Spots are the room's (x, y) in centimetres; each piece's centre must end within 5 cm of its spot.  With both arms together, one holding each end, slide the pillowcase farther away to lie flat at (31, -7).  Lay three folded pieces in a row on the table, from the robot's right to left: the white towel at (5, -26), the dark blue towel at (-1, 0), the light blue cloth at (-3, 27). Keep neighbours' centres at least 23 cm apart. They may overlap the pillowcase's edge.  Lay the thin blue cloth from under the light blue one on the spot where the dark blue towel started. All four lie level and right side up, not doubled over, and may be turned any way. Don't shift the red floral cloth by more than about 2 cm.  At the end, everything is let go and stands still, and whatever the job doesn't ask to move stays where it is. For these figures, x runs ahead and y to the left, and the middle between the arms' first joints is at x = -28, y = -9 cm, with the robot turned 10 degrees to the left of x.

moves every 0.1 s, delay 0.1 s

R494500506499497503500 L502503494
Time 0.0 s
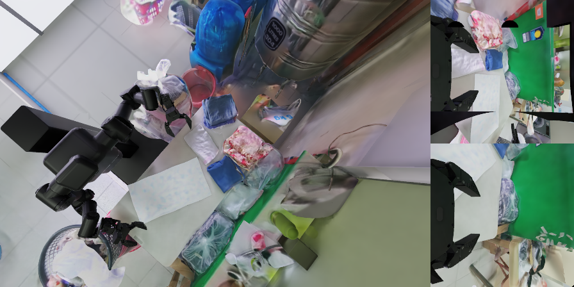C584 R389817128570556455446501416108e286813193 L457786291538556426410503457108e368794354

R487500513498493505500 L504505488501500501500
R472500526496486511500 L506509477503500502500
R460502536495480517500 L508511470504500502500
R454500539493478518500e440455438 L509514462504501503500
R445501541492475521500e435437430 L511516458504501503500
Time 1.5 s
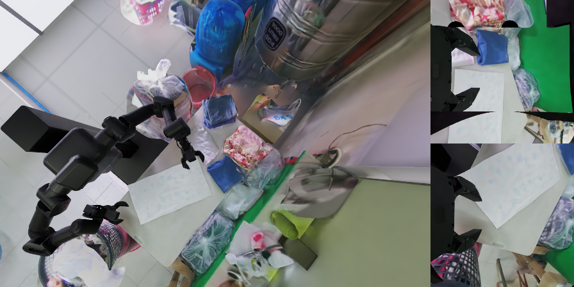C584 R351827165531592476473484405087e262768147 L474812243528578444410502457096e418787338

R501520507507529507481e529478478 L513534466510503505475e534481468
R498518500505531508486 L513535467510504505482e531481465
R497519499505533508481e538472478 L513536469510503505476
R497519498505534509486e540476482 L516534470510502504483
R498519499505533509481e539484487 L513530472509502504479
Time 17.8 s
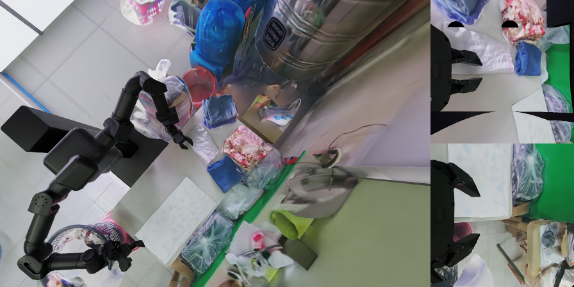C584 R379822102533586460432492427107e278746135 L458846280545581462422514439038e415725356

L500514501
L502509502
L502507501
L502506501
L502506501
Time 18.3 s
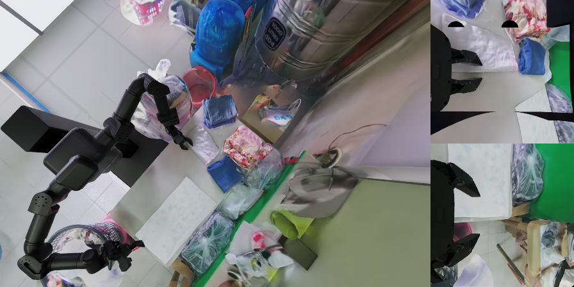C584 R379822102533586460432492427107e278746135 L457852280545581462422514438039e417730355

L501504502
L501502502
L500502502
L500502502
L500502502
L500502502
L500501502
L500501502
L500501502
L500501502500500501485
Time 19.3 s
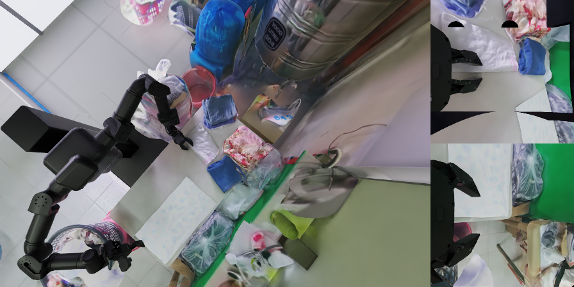C584 R379822102533586460432492427107e278746135 L458853280545581462423514438039e418731355

L500501502500500501485
L500501501500500500464
L498501499500500501470
L495502498500500502480
L497503501500500501492
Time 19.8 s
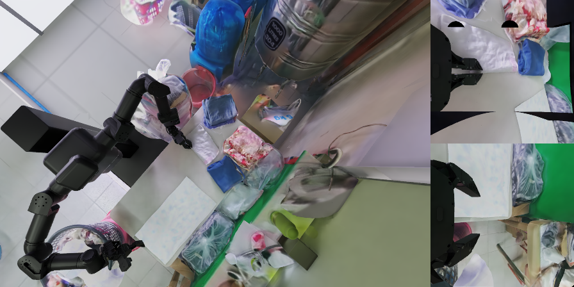C584 R379822102533586460432492427107e278746135 L459852280545580461423514438009e418731355

L497503501500500501492
L497503501500499501492
L497501501
L497499501
L497493501
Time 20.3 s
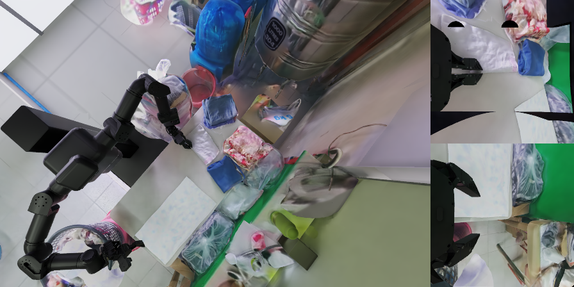C584 R379822102533586460432492427107e278746135 L459852280546580461423514438009e418731355

L497488501
L499490499
L501494496
L501497496
L501497496
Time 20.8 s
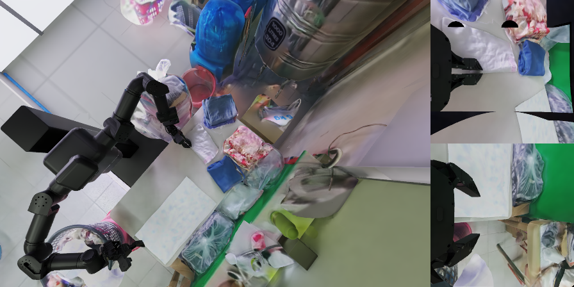C584 R379822102533586460432492427107e278746135 L457850282545581463423514438009e416728356

L501497497
L501497497
L500497497
L500498498
hold
hold
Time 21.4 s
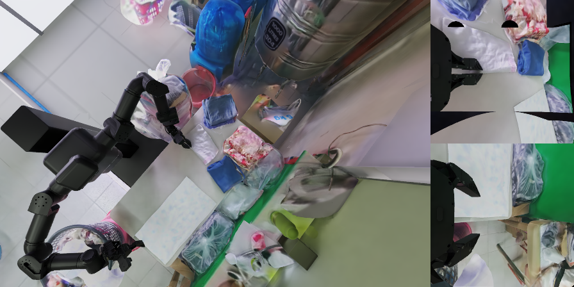C584 R379822102533586460432492427107e278746135 L457849281545581462423513438009e416728356

hold
L494500499501502500492
L488500498501503500492
L471500495501508500492
L458501493501511500492
L447502490500513500492
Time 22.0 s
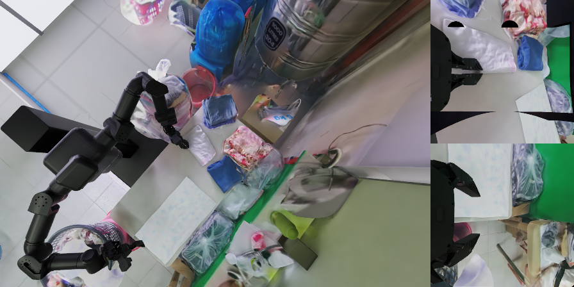C584 R379822102533586460432492427107e278746135 L450849279542581460419514443009e416727355

L442501487500514500492
L440502485501515501492
L441502482500516501492
L442501478500516501492
L443501476500516501492e511515494
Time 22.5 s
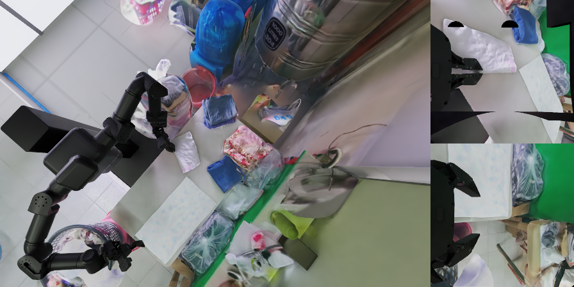C584 R379822102533586460432492427107e278746135 L423849272531581451407515466009e417728355

L445499471499516501492e513520494
L446499470500517501492
L449498466499517500492
L452497463498517500492
L454497460499517500492
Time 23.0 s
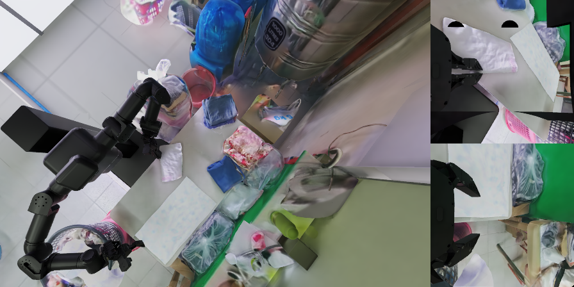C584 R379822102533586460432492427107e278746135 L396850259515582445401514493009e422742352

L457497457498516499492
L459496454498516500492
L460497455499516501492
L464495451498516500492
L466496451498515500492e490571451
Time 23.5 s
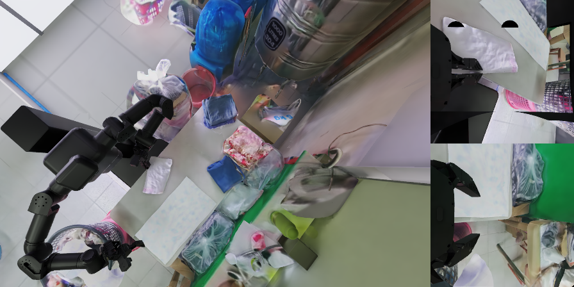C584 R379822102533586460432492427107e278746135 L374850239498582443404513523009e423774341

L470498450498515499492e487564442
L470499450499514500492
L472500448499514500492
L473501448500514500492
L476502448500514498492
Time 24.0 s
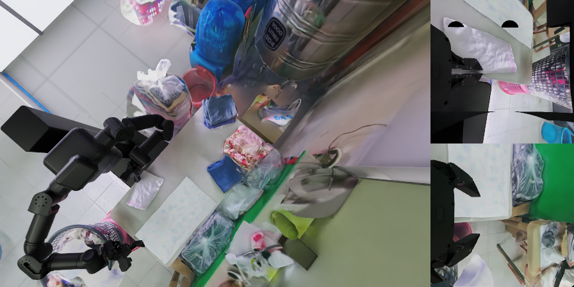C584 R379822102533586460432492427107e278746135 L356849215481581445413512548009e419799311

L478502446499514498492
L481503451499512498492e509487436
L485503455499511498492
L489504470500508499492
L496503478499504498492
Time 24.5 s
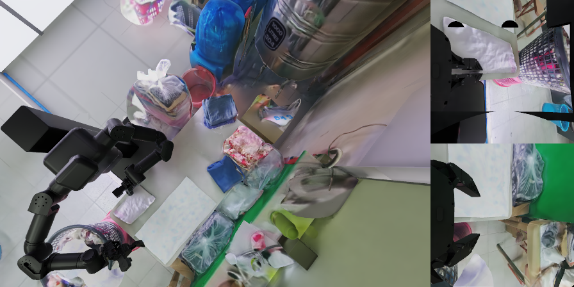C584 R379822102533586460432492427107e278746135 L343849192469581450426513566009e420798280

L500503490
L501500494
L502501497
L502501497
L502501498
L502501498
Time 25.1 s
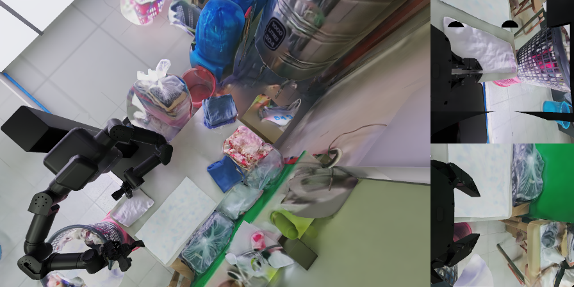C584 R379822102533586460432492427107e278746135 L342850189469581451428513568009e420796275

L502500498
hold
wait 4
L500500500500500500508
hold
L500498500500500500522
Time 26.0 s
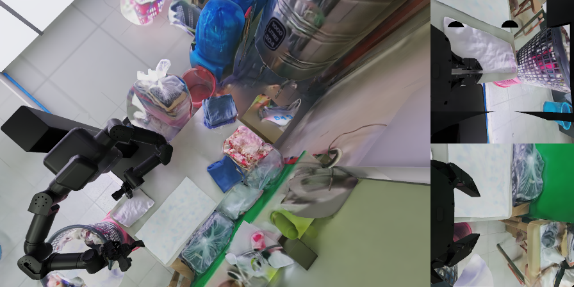C584 R379822102533586460432492427107e278746135 L343850188469581450428514568009e420796275

L500497500500500500521
L499482500498502498526e504493492
L498467501495503496516e505490488
L514463502492498490510
L531471505492492486500
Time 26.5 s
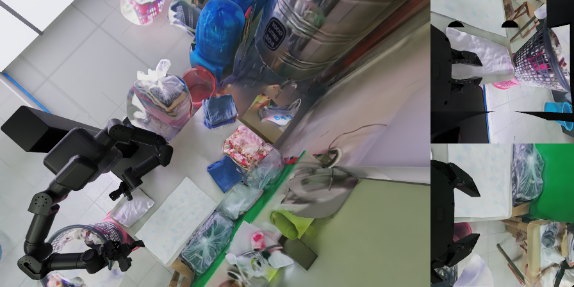C584 R379822102533586460432492427107e278746135 L344844187472581448429519568036e421794273

L546484510496484487500
L557493512499477488500
L576500512501471486500
L589500513502467484500e524479508
L596500516503464483500e550441502
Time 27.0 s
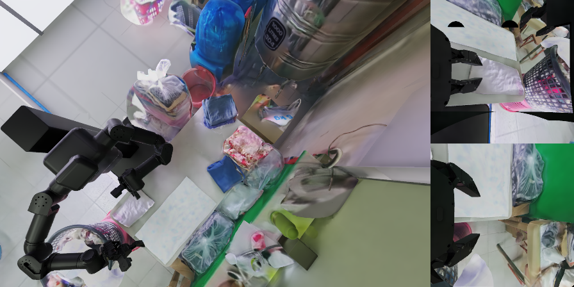C584 R379822102533586460432492427107e278746135 L367836190507578438421542544039e421793273

L599501517503464481500e561402488
L595501517503469482500e548394482
L588501517503472484500e527405482
L584499515502475488500
L574500513502478492500
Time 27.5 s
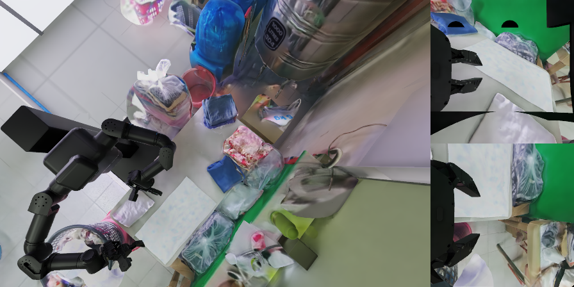C584 R379822102533586460432492427107e278746135 L409836194555572457421561500039e439758269

L572501513502478496500e507476511
L571500512501479498500e506480512
L572499512500480501500
L571501512499481503500
L571500510498483506500
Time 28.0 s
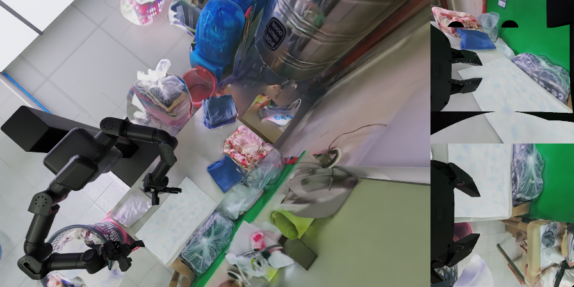C584 R379822102533586460432492427107e278746135 L445836199569569480428564474039e443747275

L570500509497484508500
L571498509496484509500
L570499510496485510500
L571499510496485511500
L571498509496485511500
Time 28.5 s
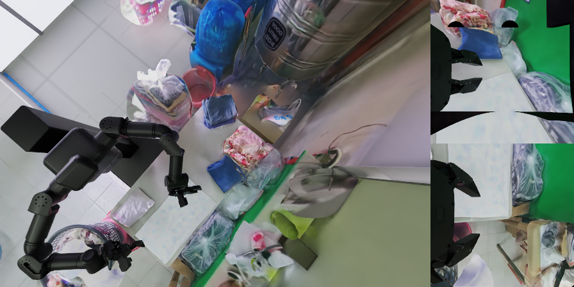C584 R379822102533586460432492427107e278746135 L480836201561579492428551452039e444744281

L568498508496486510500e497506484
L565498507496486510500e493510473
L548501507497489508500
L533500506498492504500
L515501504499496502500
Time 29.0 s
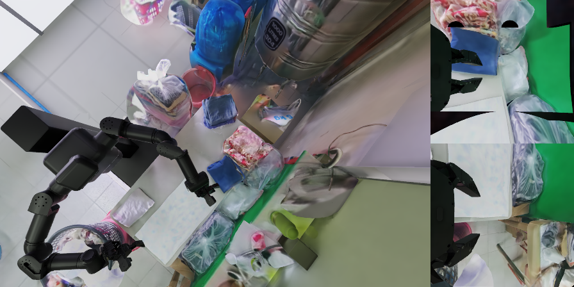C584 R379822102533586460432492427107e278746135 L507836203548588498432536436039e442745272

L505501504
L499502502
L498502501
L498502501
L498502500
L499502500
hold
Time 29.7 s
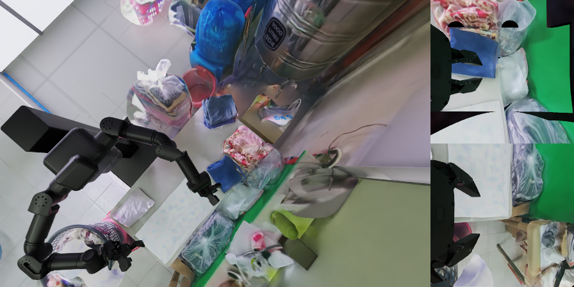C584 R379822102533586460432492427107e278746135 L511836204547588499433534434039e441746269

hold
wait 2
L499512502
L499525503
L500531505
L501529505
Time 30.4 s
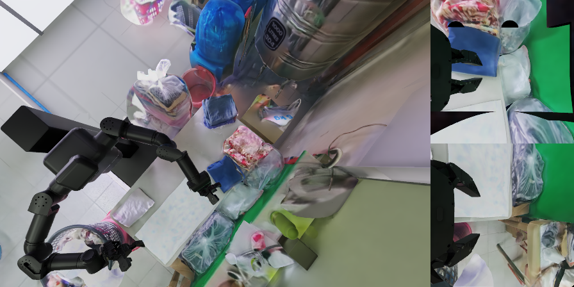C584 R379822102533586460432492427107e278746135 L511842204546589498433533433039e440749269

L501521502
L501516502
L502510501
L502509502
L502508502
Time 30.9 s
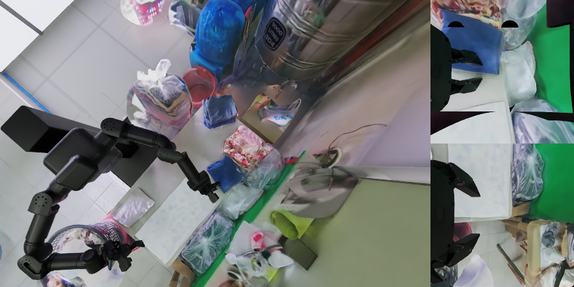C584 R379822102533586460432492427107e278746135 L511850205546589498433533433040e439754267

L501508503
L501506504
L501504505
L501503505
L501503505
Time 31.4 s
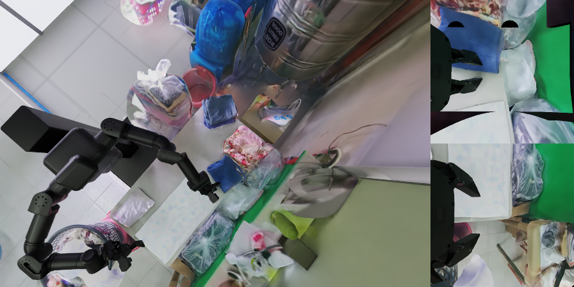C584 R379822102533586460432492427107e278746135 L511851204546589498433533433040e439755266

L501503505
L501503505
L501503505
L501503505
L501505505501500499484
L501506505501500499484
L500505505501500500463
L498505503501500500470
L497505502501500501481
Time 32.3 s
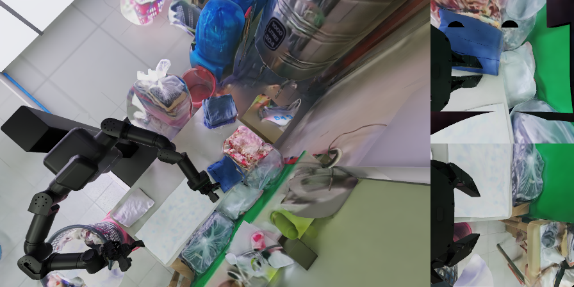C584 R379822102533586460432492427107e278746135 L512851205548588498435535433015e439755266

L495506501501501501491
L495506501501501501491
L495506501500501501491
L495502501
L495498501
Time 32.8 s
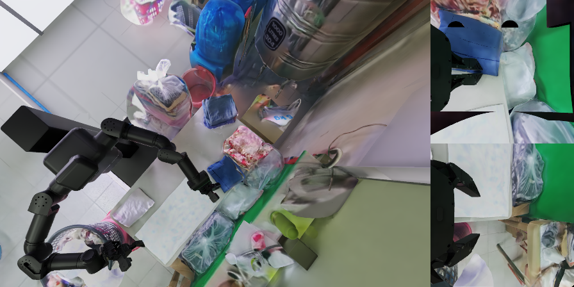C584 R379822102533586460432492427107e278746135 L513851205549587498435535433009e439755267

L495488501
L497478500
L500483498
L501493498
hold
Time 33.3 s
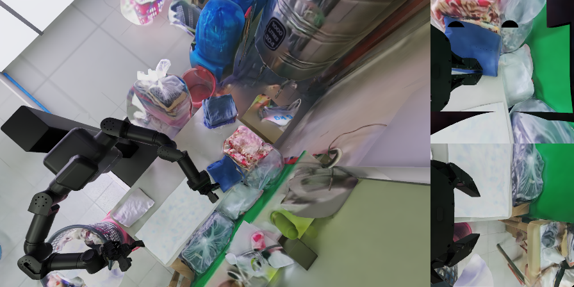C584 R379822102533586460432492427107e278746135 L511846205548588499434535434009e440751269

hold
hold
hold
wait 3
L494499503500498501491
L489499507499496502491
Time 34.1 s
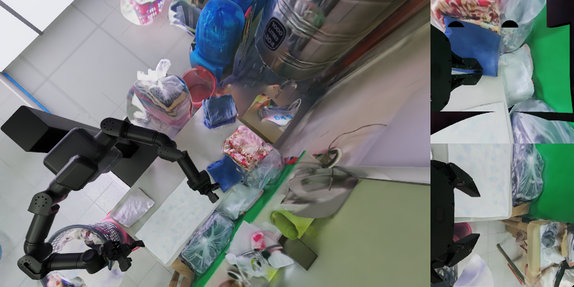C584 R379822102533586460432492427107e278746135 L511846206547588499434535433009e441751271

L476499514498494503491
L466499519497492503491
L455500522496493504491
L449500524495493504491
L447499525495494504491e500515558
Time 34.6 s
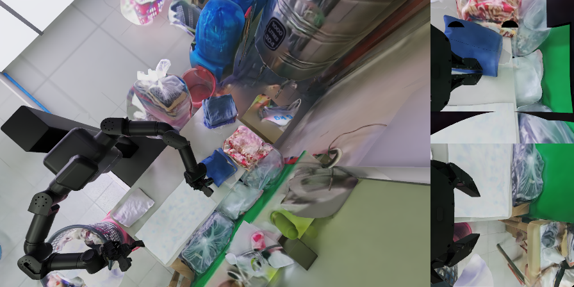C584 R379822102533586460432492427107e278746135 L497845216544590501443529423009e445752290

L447499524494495504491e495517554
L446500522493495505491
L445501522494496505491
L443501520494498504491
L441501519494499504491
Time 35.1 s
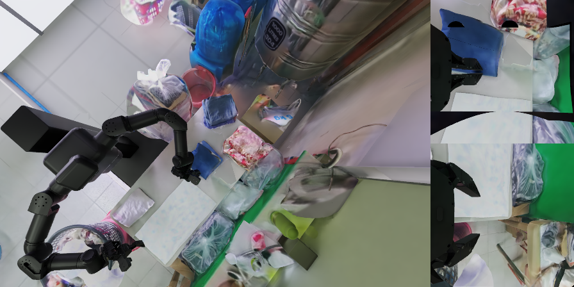C584 R379822102533586460432492427107e278746135 L475844228538592497450518415009e443756314

L440501515494500504491
L442501512494500503491
L440501507493502503491e488510522
L439501503493503504491e489511517
L440500494493504504491
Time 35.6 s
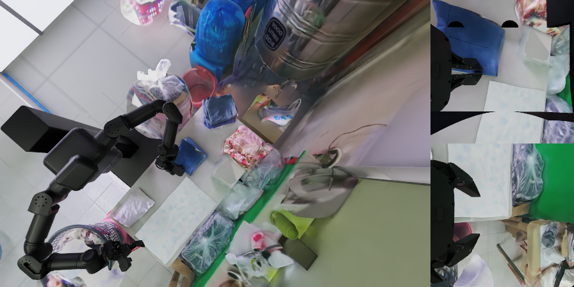C584 R379822102533586460432492427107e278746135 L443845236531594486451504413009e438759329

L442500487493504504491
L443501478493504505491
L444501473493505505491
L450500466493505504491
L453501462493504503491e498537465
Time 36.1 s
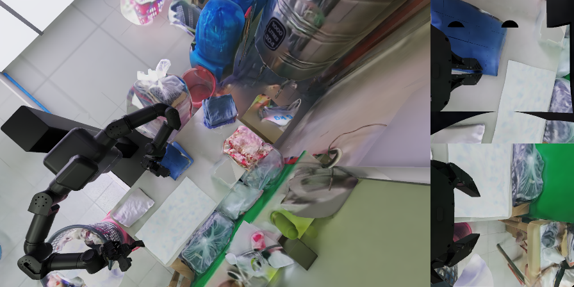C584 R379822102533586460432492427107e278746135 L415845228522594474446489416009e437768324

L458503456494503503491e494540459
L461506454495502504491
L467505451496501501491
L470505450
L474504451
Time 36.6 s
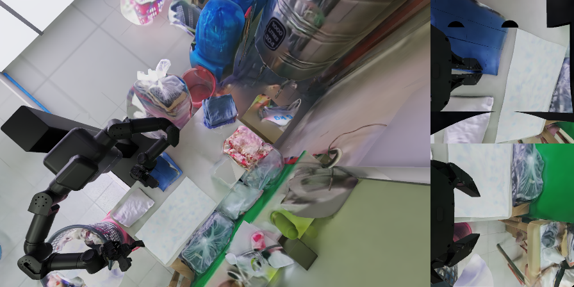C584 R379822102533586460432492427107e278746135 L394847206516593466444481420009e434785302

L479504454
L487502467
L492501479
L499500490
L501499495
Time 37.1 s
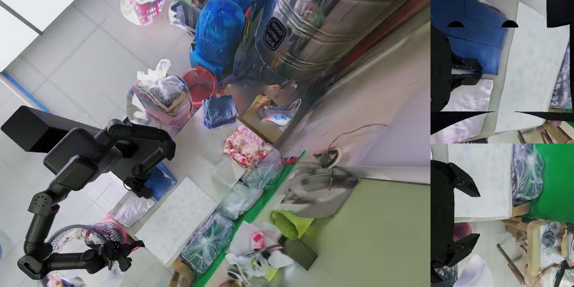C584 R379822102533586460432492427107e278746135 L385849191517592466443481420009e427791283

L501499497
L501499497
L501499498
L501499498
hold
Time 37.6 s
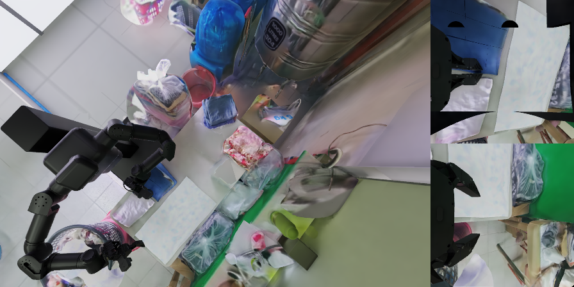C584 R379822102533586460432492427107e278746135 L385848190517592466443481420009e427791283

hold
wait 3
L500499500500500500507
hold
L500498500500500500520
L500498500500500500519e507490493
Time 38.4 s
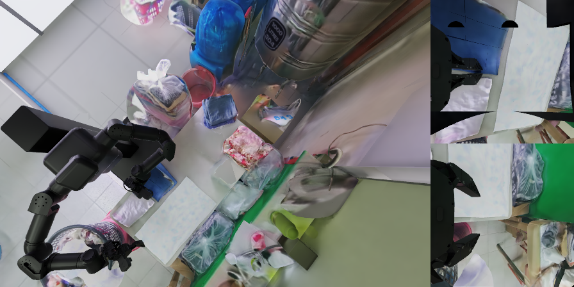C584 R379822102533586460432492427107e278746135 L385848190517592465444481420009e427791282

L499484501501500500527e510484491
L499471502501501500518
L507463509501501500511
L517463519
L534476534503500499500
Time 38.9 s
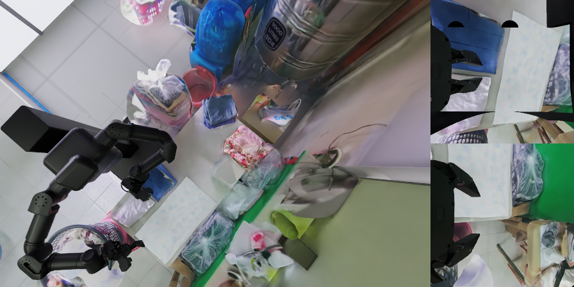C584 R379822102533586460432492427107e278746135 L387837192517593466444481420039e433782282

L543490545505500498500e525462548
L548496549506499498500e519463557
L547496549506500498500
L547497549506499499500
L547495548505499499500
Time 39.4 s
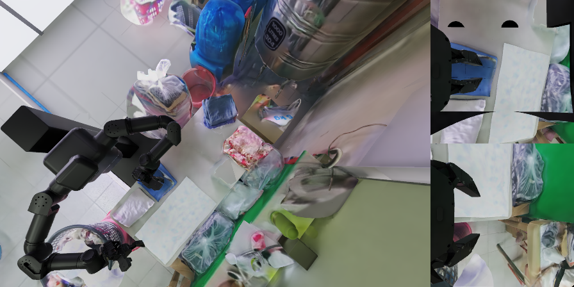C584 R379822102533586460432492427107e278746135 L410832213520595475444490418039e442765306

L547495548505499498500
L547496549505499498500
L547496548506499499500
L549496549506498499500
L550496548505498498500
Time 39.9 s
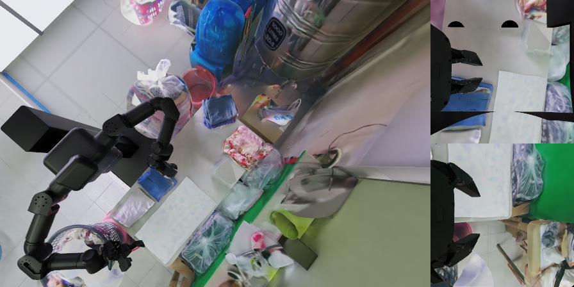C584 R379822102533586460432492427107e278746135 L431830235522596483443498418039e437753332

L549497549505498498500
L549498548505498499500
L549498549505498499500
L549498549505498499500
L550499549506498498500
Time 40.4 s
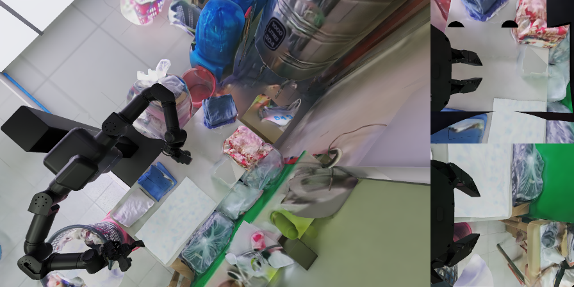C584 R379822102533586460432492427107e278746135 L458829261524597492444507417039e427747348

L551499550506498497500
L551499550506498498500
L551500551505498498500
L551500550505498498500
L549500550506498498500
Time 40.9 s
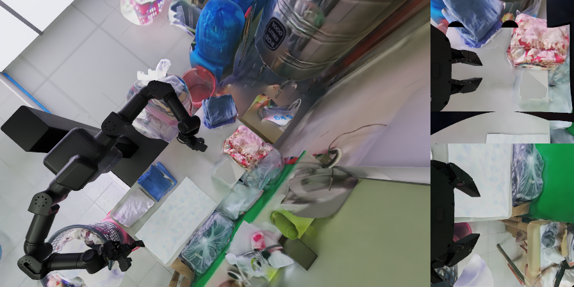C584 R379822102533586460432492427107e278746135 L483829284528596501446517418039e425746350

L549500549506498498500
L548500549505499498500
L548500550505498498500
L547500549506498499500
L546500548506499499500
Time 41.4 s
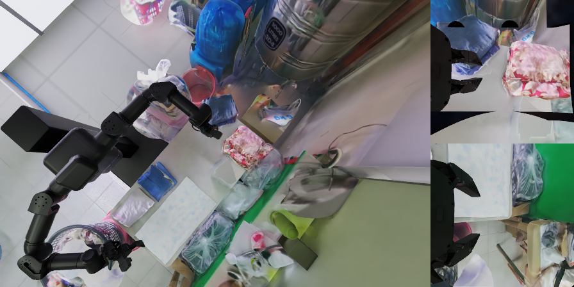C584 R379822102533586460432492427107e278746135 L509829309531595510447526419039e429746345

L544500546505498499500
L541501546505498499500e513514481
L530502534504499499500e509515484
L518505524e507512488
L507505513
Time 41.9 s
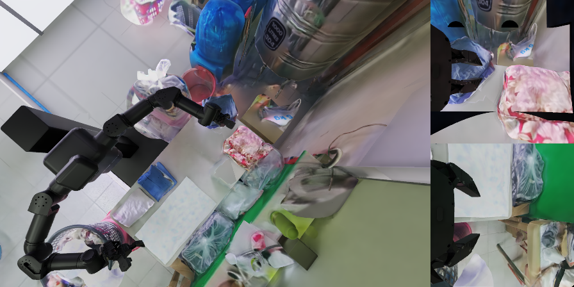C584 R379822102533586460432492427107e278746135 L529829327533593517449533421039e435749337

L502501506
L500500502
L500500503
L500500503
L500500502
L500500502
L500500502
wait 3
L499512502501498500500
L498523504502497500500
